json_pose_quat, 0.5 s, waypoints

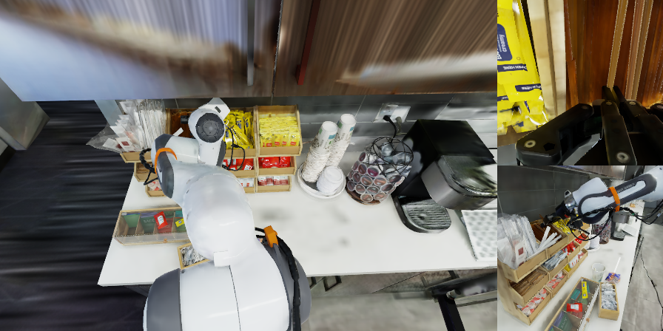R 826 186 365, 76 28 -58, -19 96 21, 5. Camera 160 -2 943, 61 0 -79, 1 -100 1
{"arm": {"position": [0.826, 0.186, 0.365], "rotation": [0.436, -0.042, 0.888, 0.137], "gripper": 0.005}}

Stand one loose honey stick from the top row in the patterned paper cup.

{"arm": {"position": [0.821, 0.181, 0.397], "rotation": [0.494, -0.043, 0.863, 0.096], "gripper": 0.000}}
